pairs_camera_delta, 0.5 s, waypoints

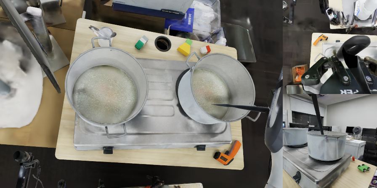R 381 54 603, -15 62 77, -99 -4 -16, 33. Camera 983, 23 -25 -94

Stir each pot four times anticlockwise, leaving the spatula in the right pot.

position x=+10 y=-52 z=+54 rotation rx=+4.3 ry=-0.1 rz=-1.7 grip=-33
